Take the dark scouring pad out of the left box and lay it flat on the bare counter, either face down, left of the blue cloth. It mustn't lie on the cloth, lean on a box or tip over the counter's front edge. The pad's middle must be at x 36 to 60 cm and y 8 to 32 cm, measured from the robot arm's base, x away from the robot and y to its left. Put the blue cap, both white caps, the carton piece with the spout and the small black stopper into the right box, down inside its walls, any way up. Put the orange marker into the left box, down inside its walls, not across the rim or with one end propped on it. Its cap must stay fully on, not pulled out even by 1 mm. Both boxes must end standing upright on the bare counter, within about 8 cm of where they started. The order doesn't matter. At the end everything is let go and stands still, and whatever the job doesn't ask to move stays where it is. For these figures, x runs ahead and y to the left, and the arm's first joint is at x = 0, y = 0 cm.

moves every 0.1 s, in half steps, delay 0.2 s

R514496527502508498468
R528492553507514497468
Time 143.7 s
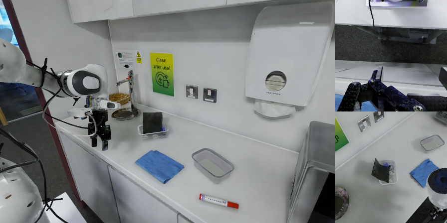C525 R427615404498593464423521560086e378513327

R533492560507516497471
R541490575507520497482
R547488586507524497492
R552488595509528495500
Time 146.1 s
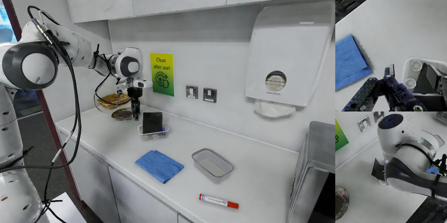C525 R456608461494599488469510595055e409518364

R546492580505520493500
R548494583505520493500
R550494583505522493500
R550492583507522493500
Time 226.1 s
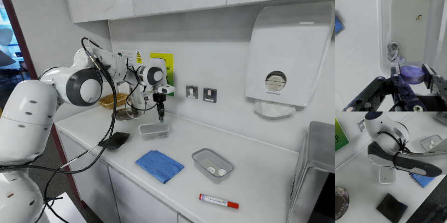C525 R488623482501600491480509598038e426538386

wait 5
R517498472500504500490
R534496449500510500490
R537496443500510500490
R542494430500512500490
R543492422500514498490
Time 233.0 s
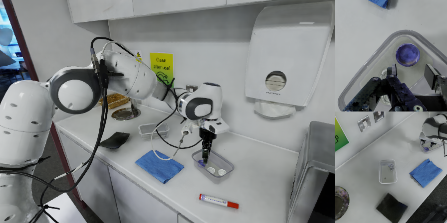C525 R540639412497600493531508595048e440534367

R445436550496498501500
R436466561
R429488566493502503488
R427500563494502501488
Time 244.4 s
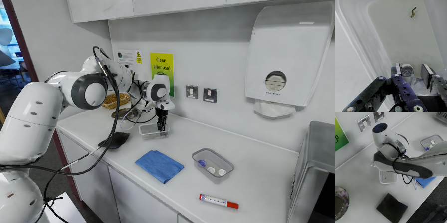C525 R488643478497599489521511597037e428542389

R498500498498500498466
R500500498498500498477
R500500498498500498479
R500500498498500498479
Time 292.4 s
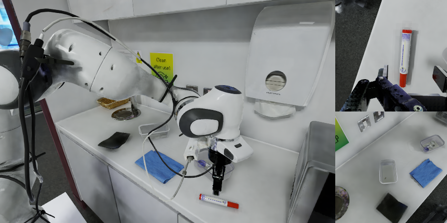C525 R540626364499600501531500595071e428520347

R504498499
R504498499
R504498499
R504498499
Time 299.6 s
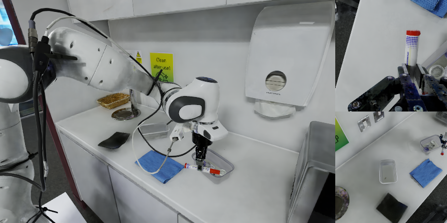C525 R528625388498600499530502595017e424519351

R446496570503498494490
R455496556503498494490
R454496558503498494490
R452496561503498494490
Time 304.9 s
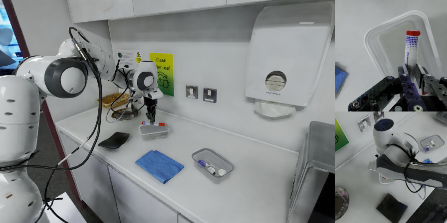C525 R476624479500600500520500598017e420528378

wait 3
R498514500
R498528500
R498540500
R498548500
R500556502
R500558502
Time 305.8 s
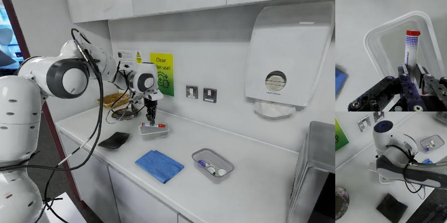C525 R475627479499600498520502598017e420529379

R498554502
R498546500
R498534500
R498528500
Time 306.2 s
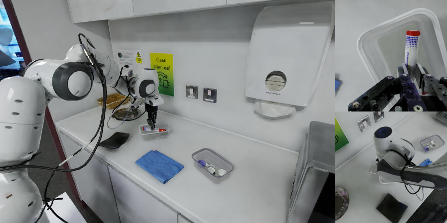C525 R475635479498600498520502598017e422531381

R498524500
R498524498
R498524498
R498520498
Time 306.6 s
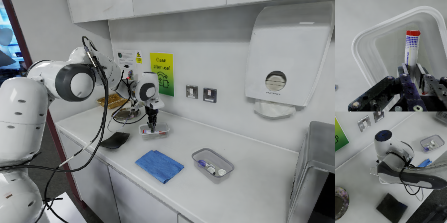C525 R475639479498600498520502598017e423532382

R498518498
R498516498
R498512498
R498510498
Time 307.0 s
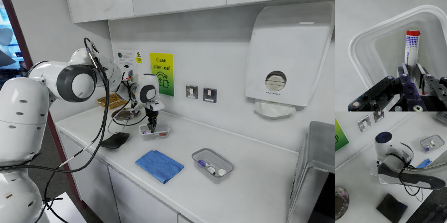C525 R475641479498600498520502598017e423533382

R498510498505500497514
R498510498505500497512
R497510495503500496512
R497504493500500498505
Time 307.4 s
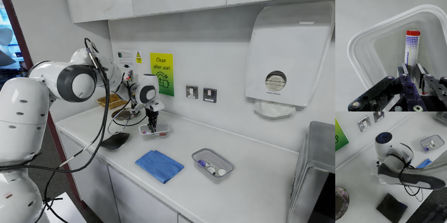C525 R476642480499600499520501598021e423533382

R497496495
R498492498
R499492496
R501492496
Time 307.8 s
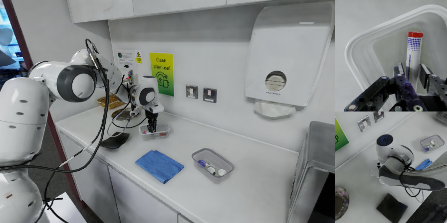C525 R475644480499600500520500598029e423533382

R501492496
R501496496
hold
hold
hold
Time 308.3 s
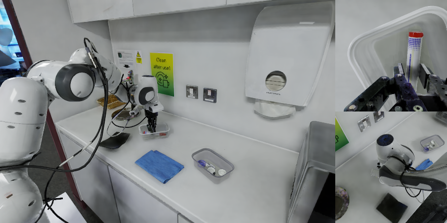C525 R475643479500600500520500598030e422532382

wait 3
R500472502
R500444502
R500412500
R498390500
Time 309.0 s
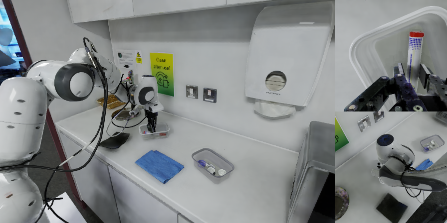C525 R475642479500600500520500598030e422532381

R491380493
R484378487
R470378475499500504540
R459380467501500506540
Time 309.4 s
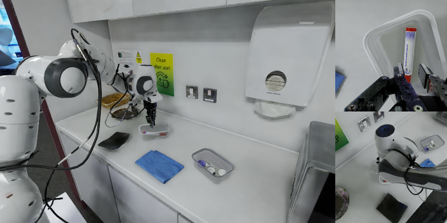C525 R475627478502600500520500598030e419527377

R453390464501500506540
R449404464501500506540
R458440473501500506534
R468472485501500508525
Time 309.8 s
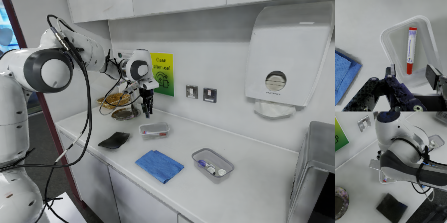C525 R472609474503600500520500598057e414522370

R477496494501500508516
R482508501501500508506
R483508503501500508500
R485504506501500508500
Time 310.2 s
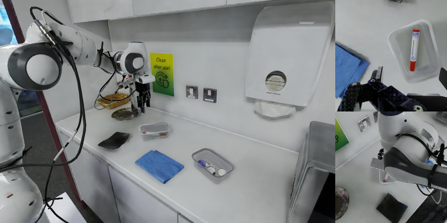C525 R469602471504600500520500598086e410519366

R489502506501500506500
R495500505
hold
hold
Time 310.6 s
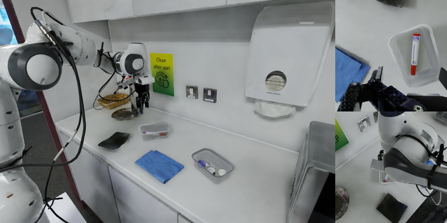C525 R467603471501600500520500598086e410519366

R504500503
R504500503
R501500504
R501500504
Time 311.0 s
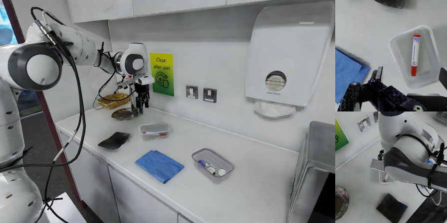C525 R467603471500600500521500598086e410519366

R501500504
R503500505
R504500503
hold
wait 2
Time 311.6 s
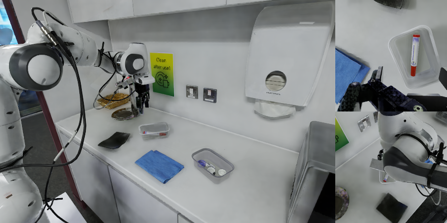C525 R467603471500600500520500598086e411519366

hold
hold
hold
hold
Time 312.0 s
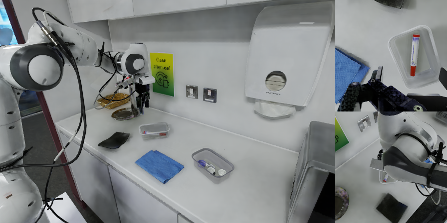C525 R468603471500600500520500598086e411520367

hold
hold
hold
hold
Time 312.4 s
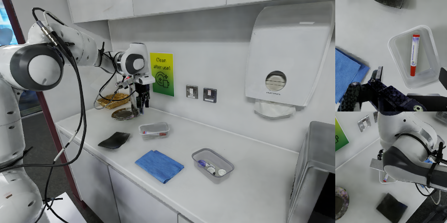C525 R468603471500600500520500598086e411520367

hold
hold
hold
hold
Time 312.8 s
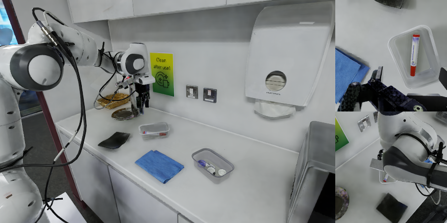C525 R468603471500600500520500598086e411520367

done
